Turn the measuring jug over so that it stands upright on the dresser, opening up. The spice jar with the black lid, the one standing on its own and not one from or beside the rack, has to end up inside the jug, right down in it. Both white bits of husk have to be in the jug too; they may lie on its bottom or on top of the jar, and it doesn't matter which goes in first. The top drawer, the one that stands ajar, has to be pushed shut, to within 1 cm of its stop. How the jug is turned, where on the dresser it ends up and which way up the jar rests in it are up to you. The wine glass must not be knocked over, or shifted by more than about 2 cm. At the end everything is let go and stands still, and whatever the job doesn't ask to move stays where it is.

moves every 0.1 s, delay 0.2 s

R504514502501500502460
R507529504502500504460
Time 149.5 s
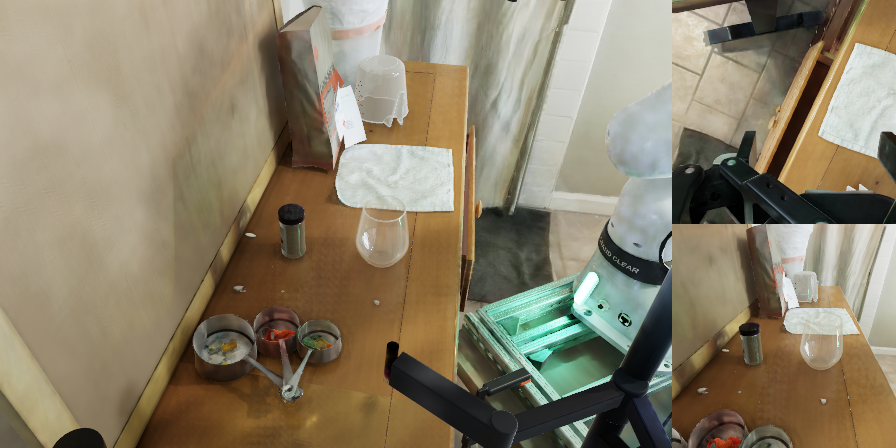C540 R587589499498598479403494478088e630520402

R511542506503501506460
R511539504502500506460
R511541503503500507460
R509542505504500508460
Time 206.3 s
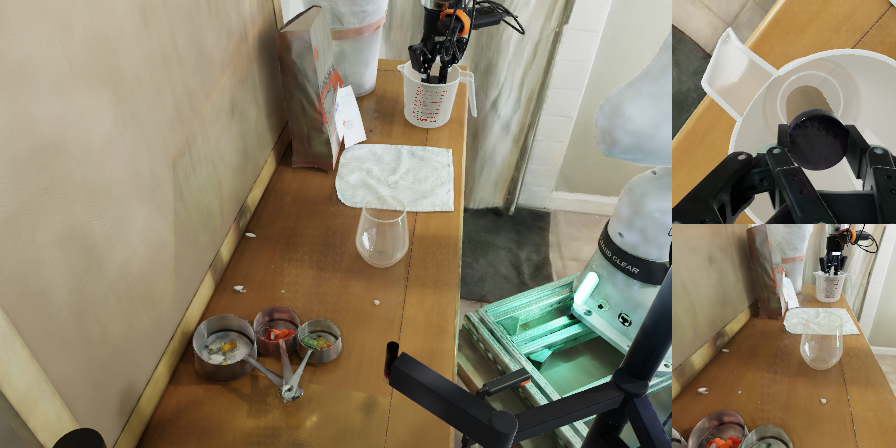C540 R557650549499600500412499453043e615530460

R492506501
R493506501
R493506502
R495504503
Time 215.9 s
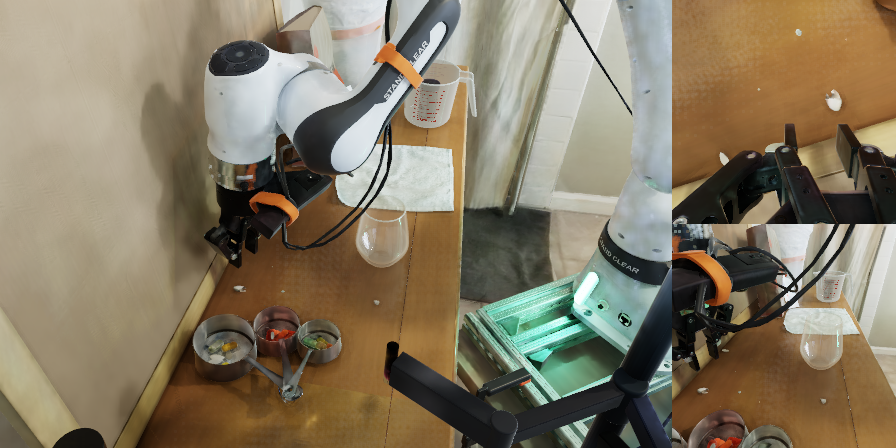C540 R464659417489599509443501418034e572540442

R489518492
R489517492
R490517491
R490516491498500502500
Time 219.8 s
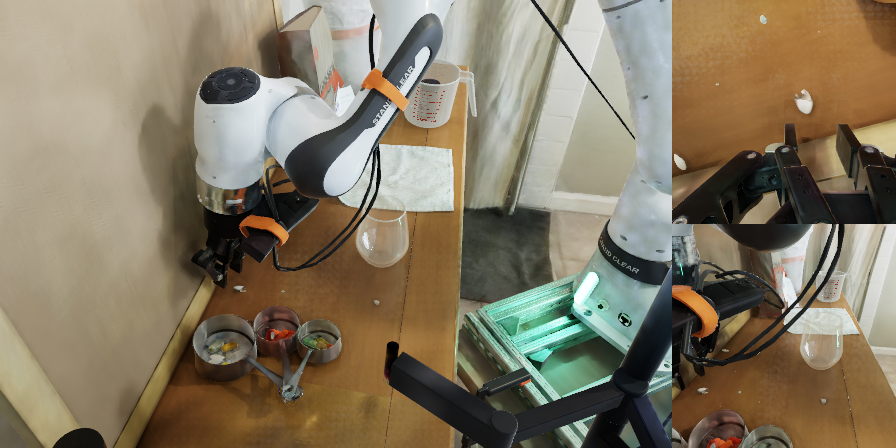C540 R459665412485599508449500414034e567545442

R503510503499495499500
R501509502498496500500
R500507500498496500500
R499506500498496500500
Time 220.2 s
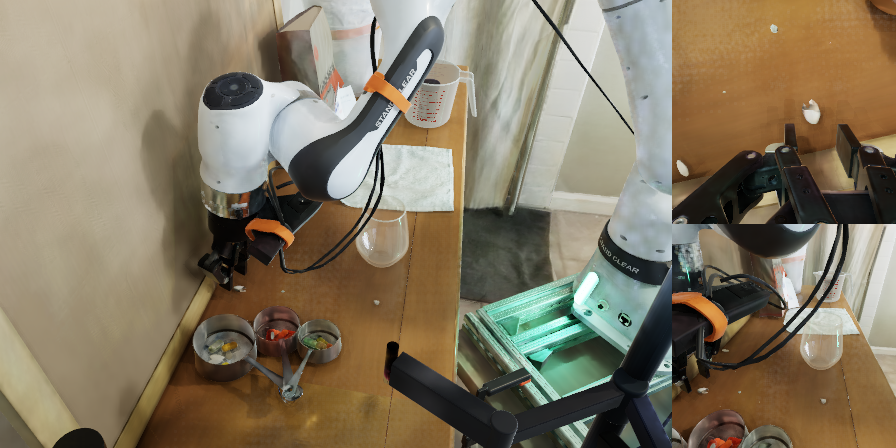C540 R461666413486599509451501413034e567545442

R499506500498497500500
R499506500498497500500
R499506500498497500500
R500505500
R500503500
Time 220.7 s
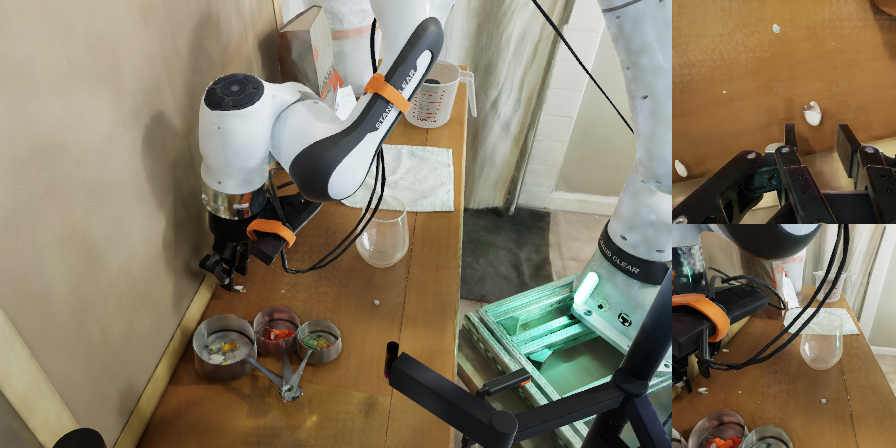C540 R461667413486599508453501412034e566545442

hold
R500499498
R500498498
R500498498
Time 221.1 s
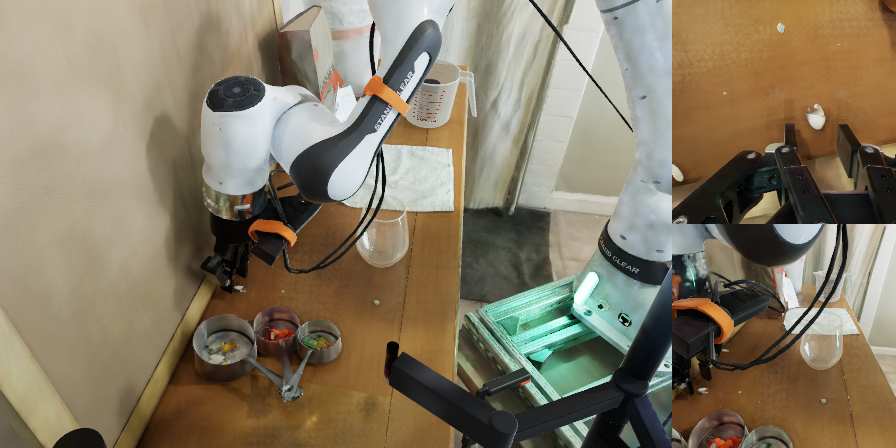C540 R461669413486599507454500411034e566546443

hold
hold
hold
hold
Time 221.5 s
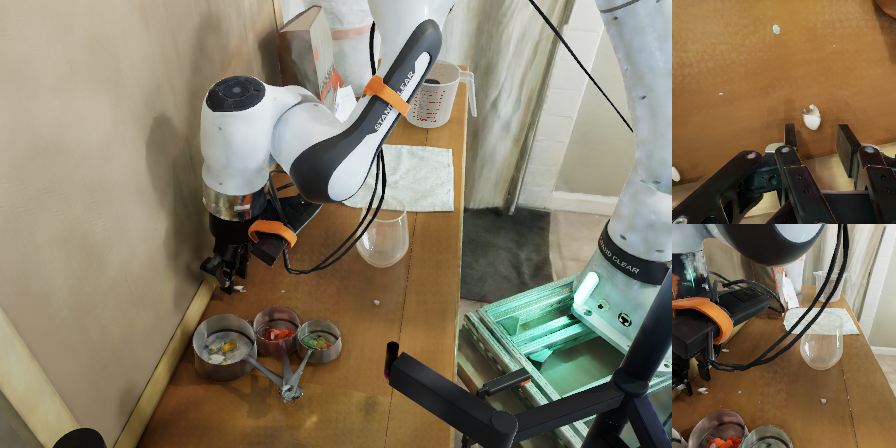C540 R461668413486599507455499411034e566546443

R503501501
R505503500
R505505500
R504506500
R502506500
R501507500
R500507500
R500507500
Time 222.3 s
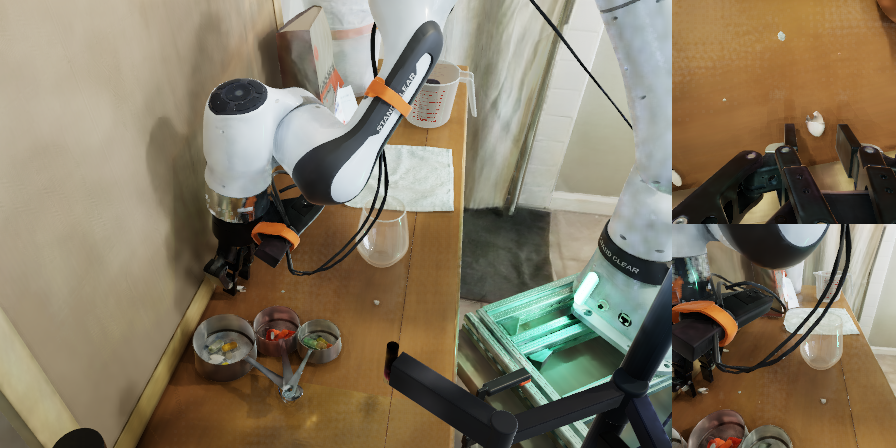C540 R462669413486599507455500410034e566546443

R499506500
R499505500
R499504500
R499503500
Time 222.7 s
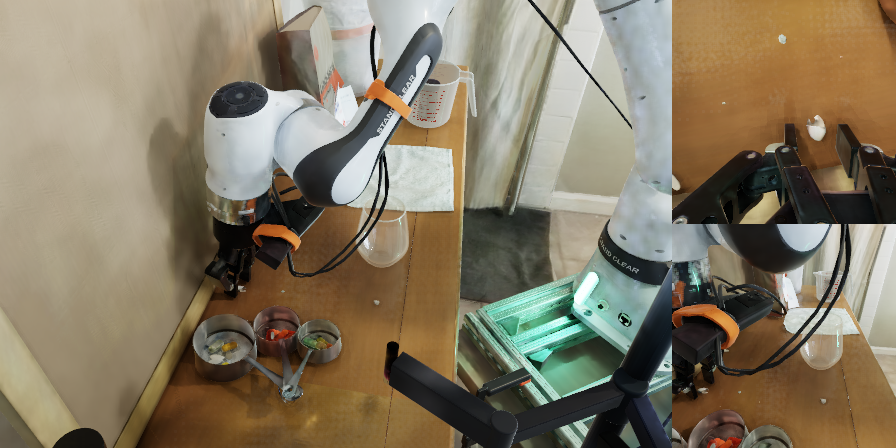C540 R462670413487599507456500410034e566546444

R499503500
R499503500
R500502499
R500502499
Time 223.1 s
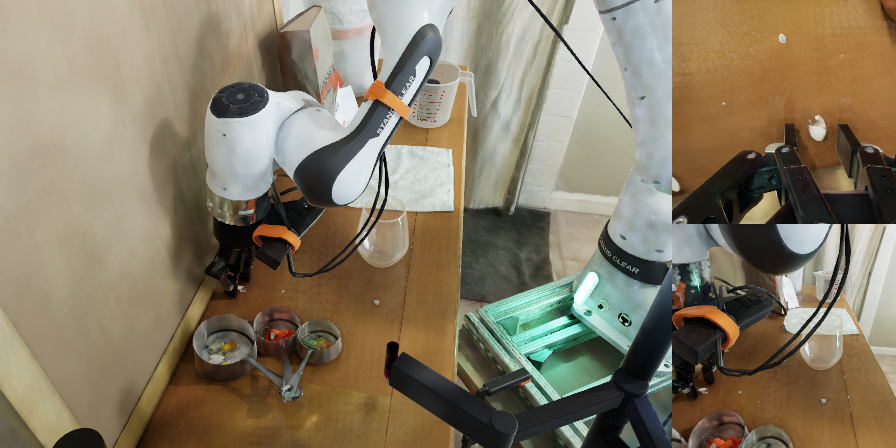C540 R462671413486599507455500411034e566546444

R500502499
hold
hold
R501502499500500500476
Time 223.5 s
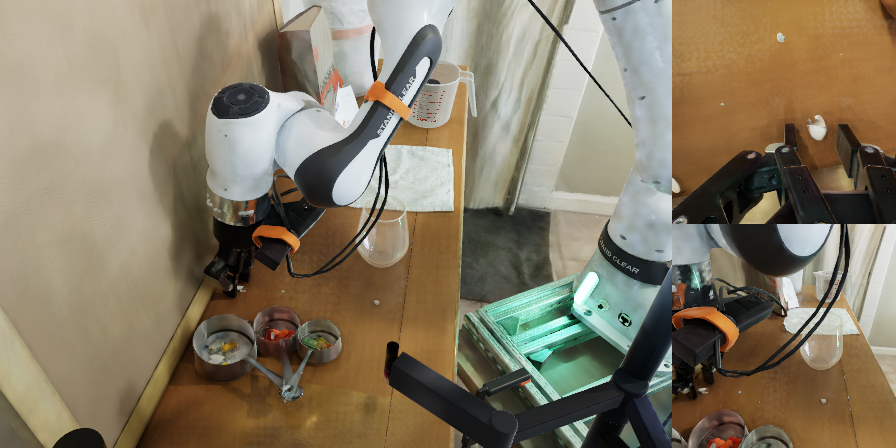C540 R461671413486599507454499411034e566546444

R501502499500500500476
R501502499500500499478
R502502499500500499488
R502503498
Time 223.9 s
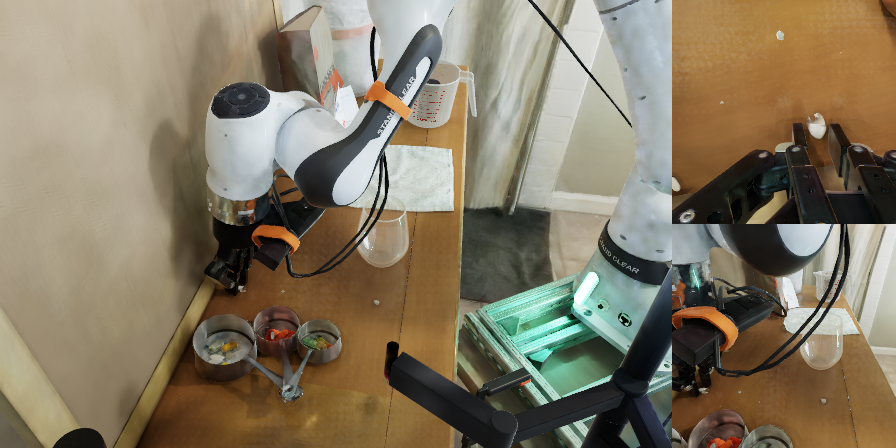C540 R461671413485599507454499411018e566546444

R502503499
R502503499
R502503499
R502503499
R502503499
R502503499
R502503499
R502503499
R502503499
R502503499
R502503499
R502503499
R502503499
R502503499
R502503499
R506501498
R509500498
R517500496
R525500495
R532500494
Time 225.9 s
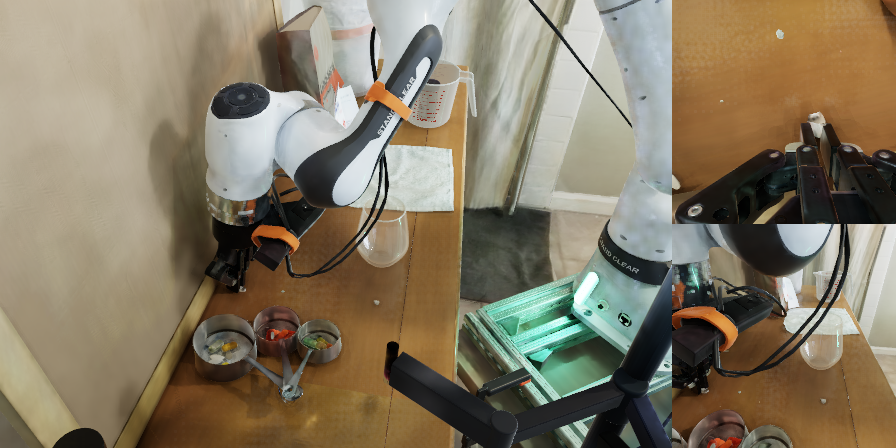C540 R461670413485599507454499411010e566546443

R535501495
R533501498
R531500500
R528500501
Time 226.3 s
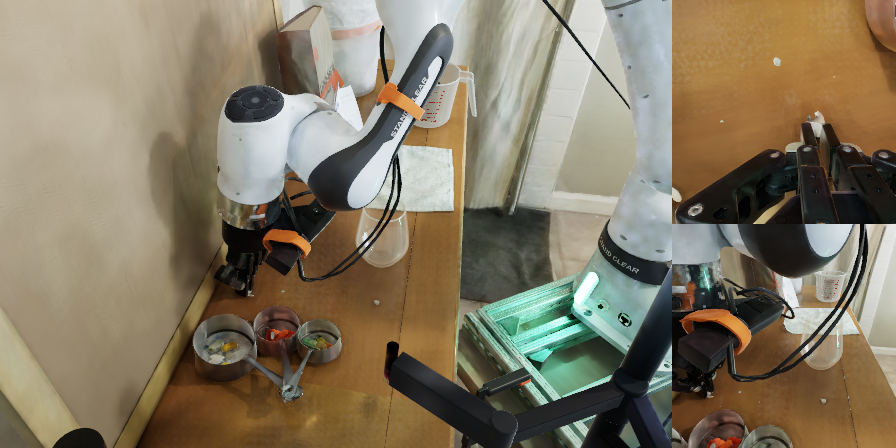C540 R465670410484598507455499411010e568544442

R526500502
R525500501
R522500501
R518498501
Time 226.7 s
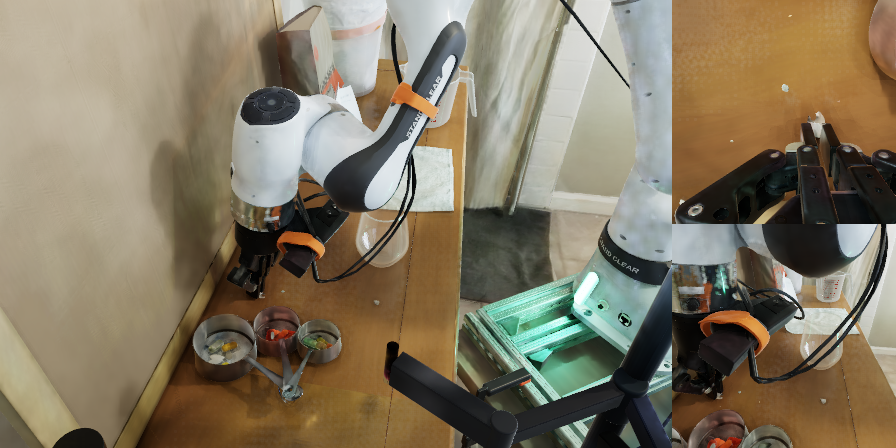C540 R470670410484598507455499411010e570541441

R516497502
R514495502
R512493502
R511493502499501498524
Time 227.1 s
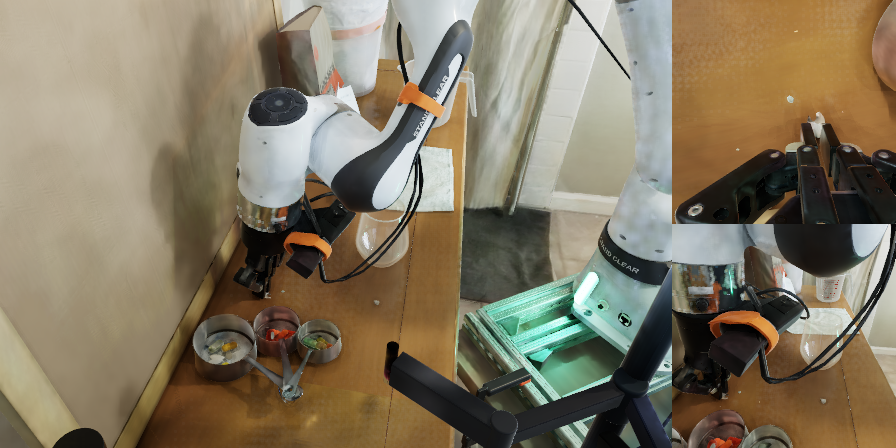C540 R472670409484598507455499411010e571540441

R510493502499501498524
R509493502499501498522
R507492502499501499513
R506492501499500499505
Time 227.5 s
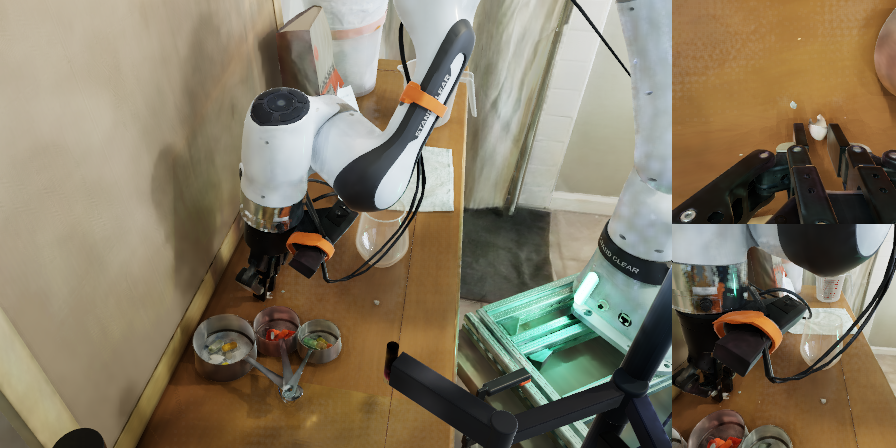C540 R473671410485599507454499411025e572540441

R506492501
R504492501
R503492502
R501494502
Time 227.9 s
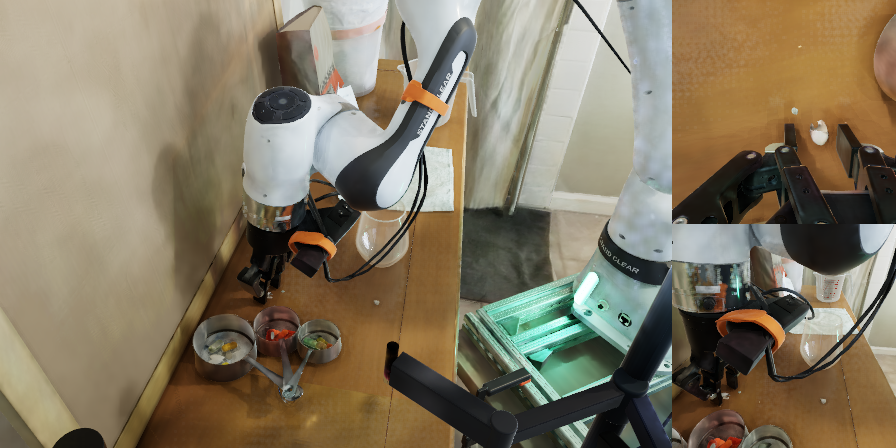C540 R474670409486599506453499412034e572539441

R501496502
R500499502
hold
hold
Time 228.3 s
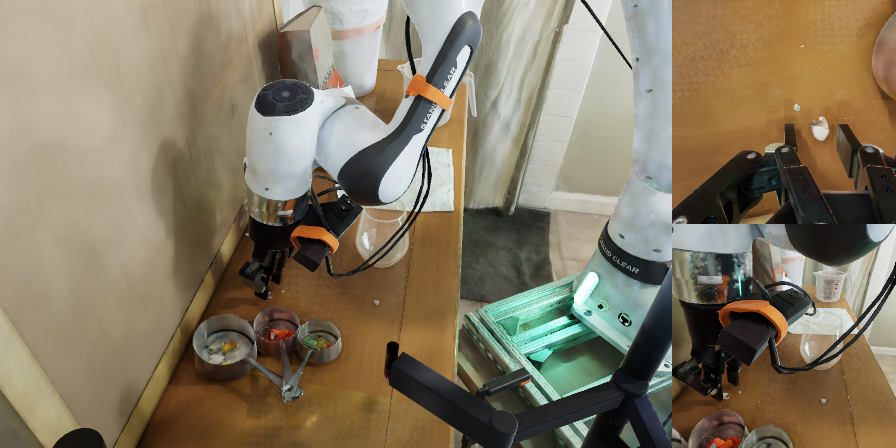C540 R475668410485599506454498411034e574538441

hold
hold
hold
hold
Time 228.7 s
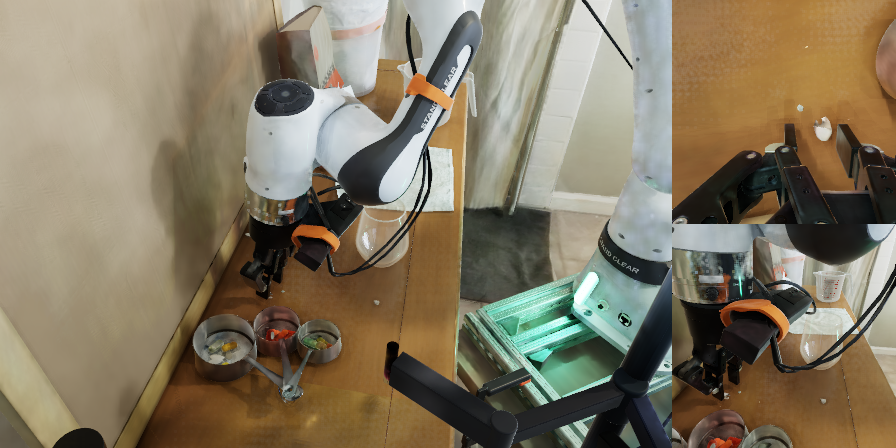C540 R475668410486599506454499411034e574538441

hold
hold
hold
hold
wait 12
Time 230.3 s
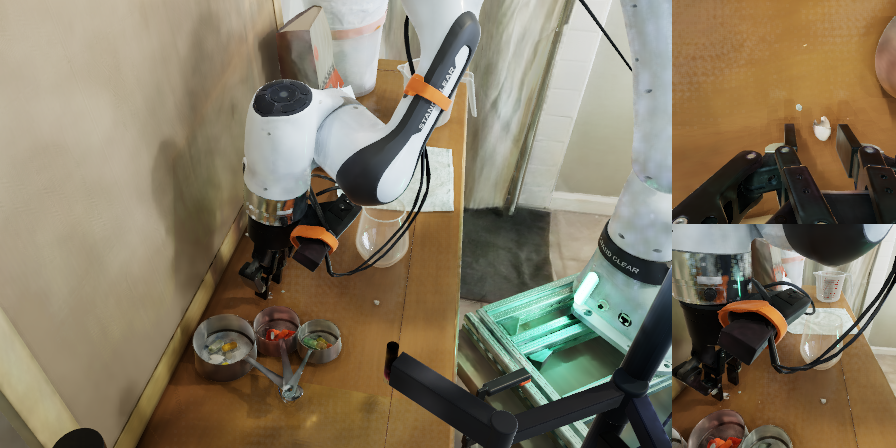C540 R475669410486599506454499411034e574538441

R501497500500508500500
R501494500499516499500
R501491499498523499500
R500488499498526499500
R500486499499528499500
R501483500499529499500
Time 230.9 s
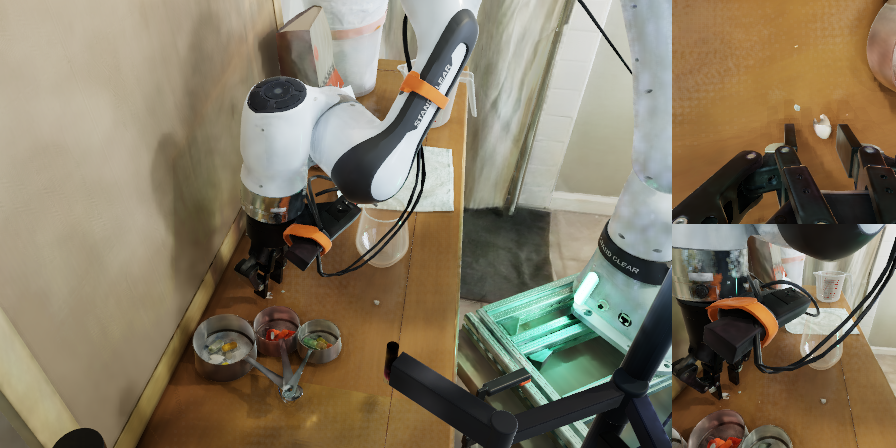C540 R475668410488599505443497418034e573538441

R502480500500529499500
R502478501500529499500
R502480500500530499500
R501483499500530500500
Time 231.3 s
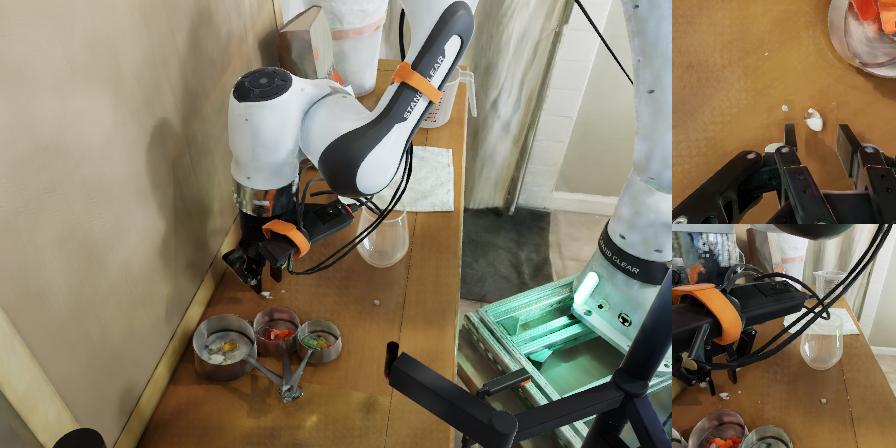C540 R474665409492600504424497435034e574538439

R501493499500530500500
R502502499500529499500
R503508500500529499500
R502511500499530498500
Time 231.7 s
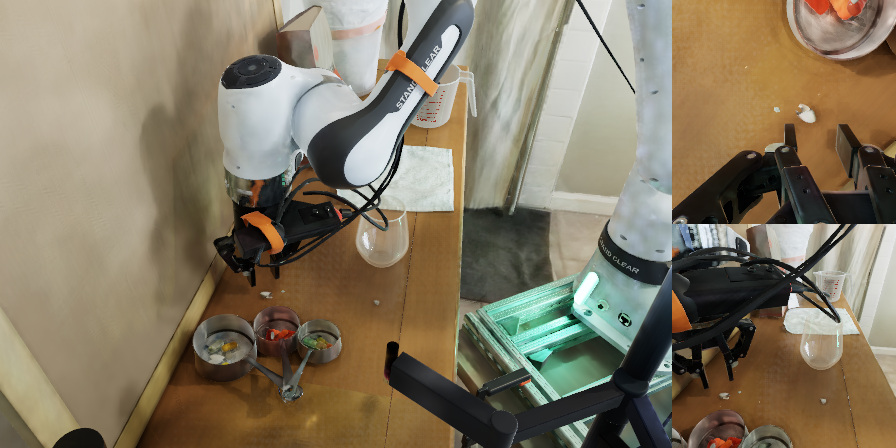C540 R473662409494600504409496458034e574536437

R501511499498530498500
R500512498498529498500
R500509498498522499500
R500509497498522499500
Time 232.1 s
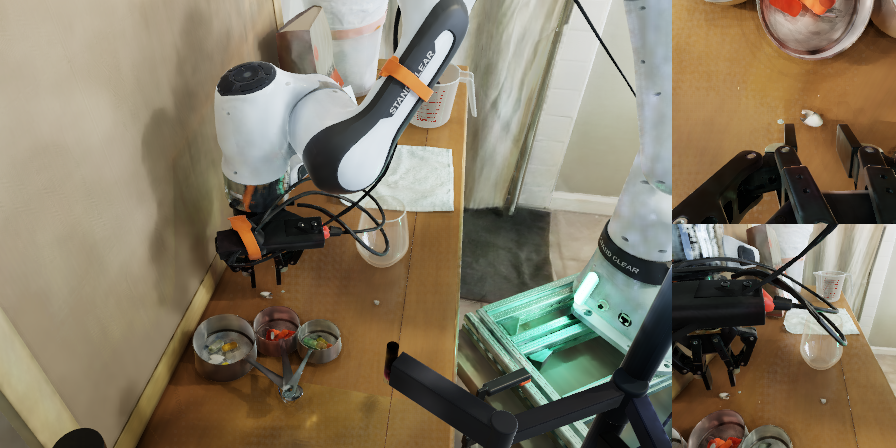C540 R474665409497600504401498484034e573537436

R500509497498524499500
R499510497498527499500
R499511497498529499500
R499508497498521500500
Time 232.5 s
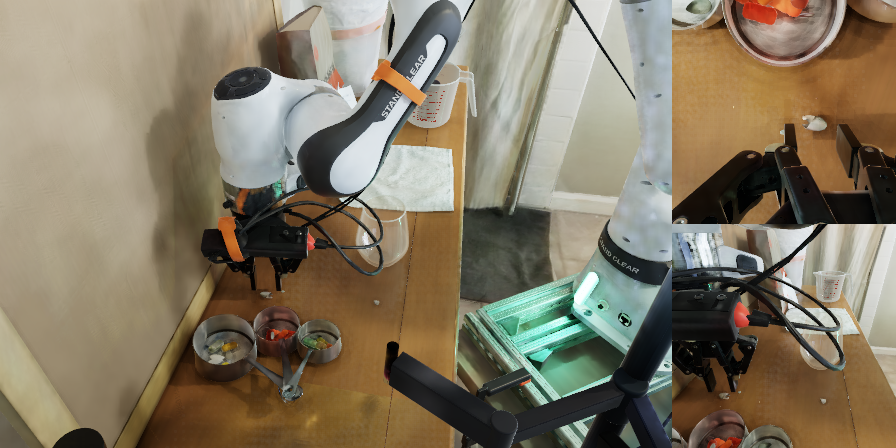C540 R474667409499600502400499505034e571538435

R498506496499514500500
R498503496499508501500
R497502496499506501500
R498502497499505501500
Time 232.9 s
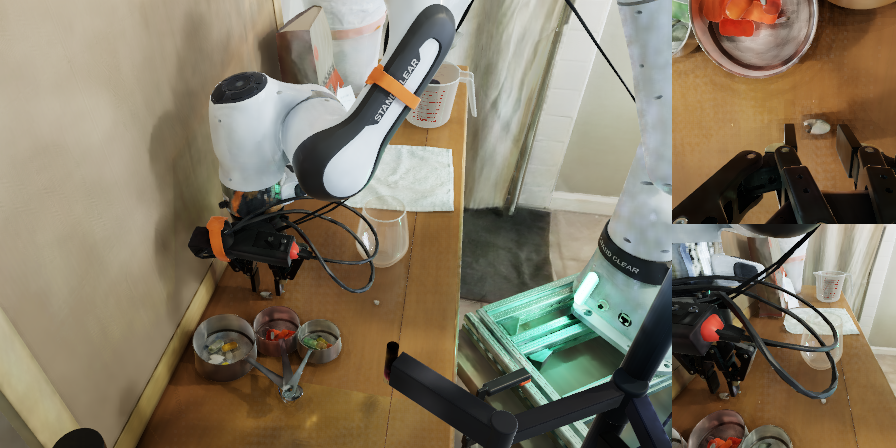C540 R475669409501600501402501522034e570539435

R498502497500504501500
R498502497500503501500
R498502497
R499501499
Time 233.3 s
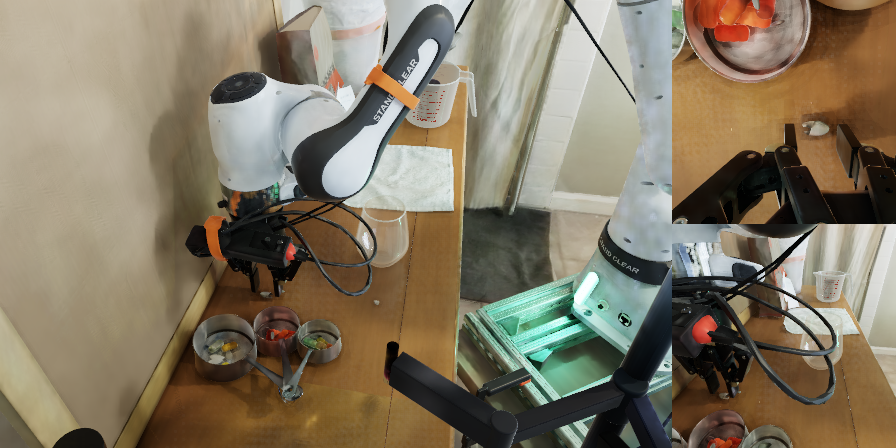C540 R474669409501600501403501525034e570539435

hold
hold
hold
hold
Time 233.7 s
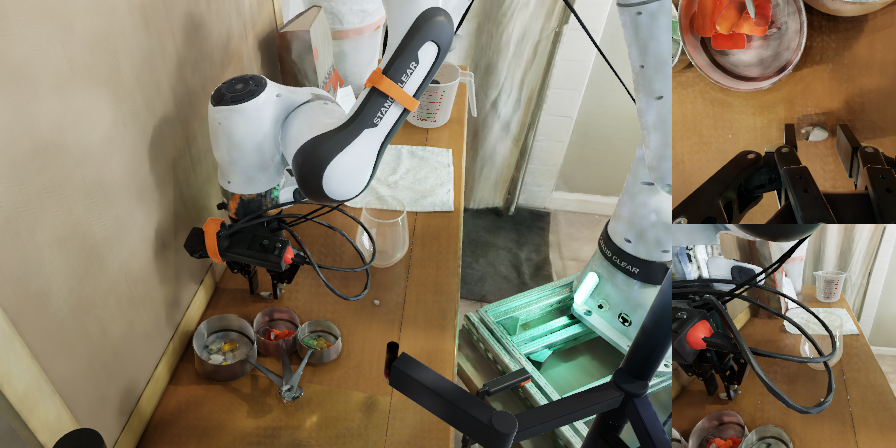C540 R474669408500600501404500527034e569539434

hold
R500502500
R499505500
R499507500
R499507500
R499507500
R498505501
R498503501
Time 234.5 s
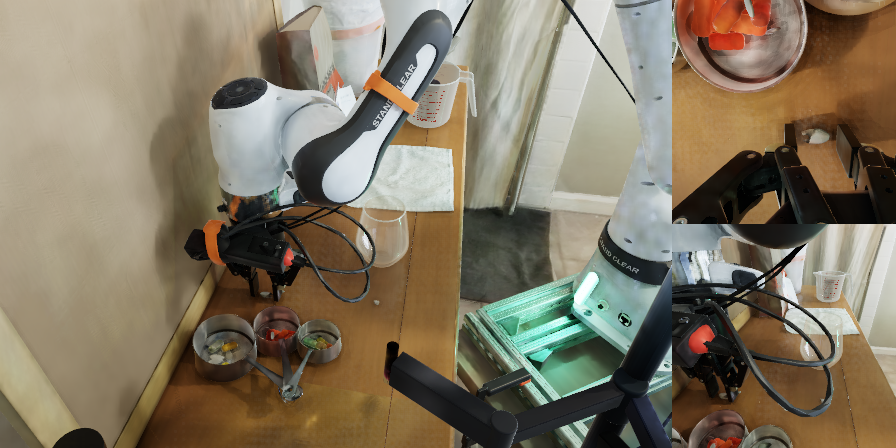C540 R474671408501600500404501527034e569540435

R498503501
R499503501
R499503501
R499503501
R499503501
R499503501
R500503501
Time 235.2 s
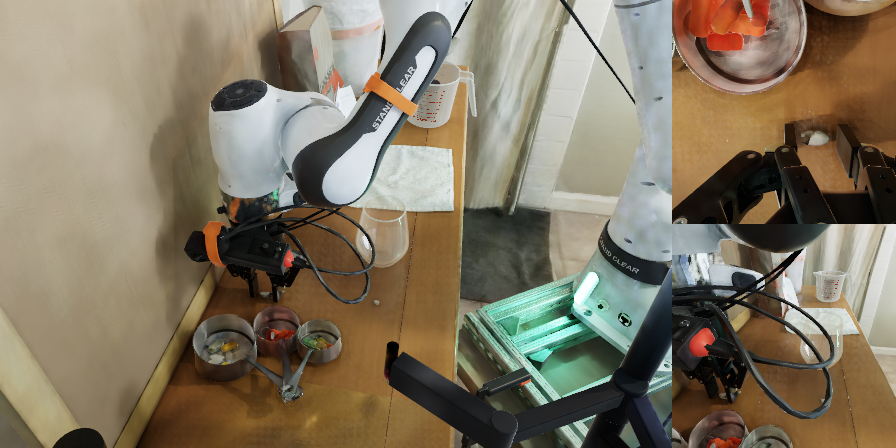C540 R474671408500600501404500526034e569540435

R500503501
R501503500
R501503500500500500466
R501503500500500500466
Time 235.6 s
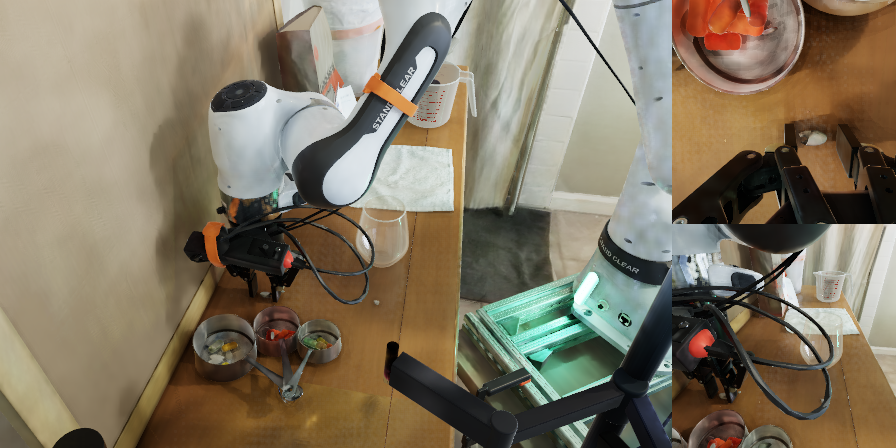C540 R473671408500600501404500526034e569540434

R502503500500500499469
R503501500499500499478
R503501500499500499487
R503501500499500499487
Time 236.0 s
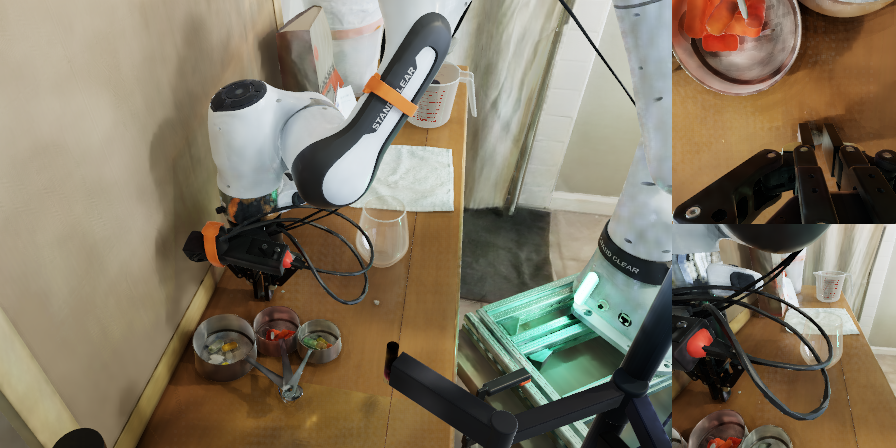C540 R473671408500600501403499526013e569540435

R503501500499500499487
R503501500
R503501500
R503501500
R503501500
R503501500
R503501500
R503501500
R503501500
R503501501
R503501501
R503501501
R503501500
R504495502
R505489504
R512482515
R518476527499501499490
R521473530
R528468535
R533466536
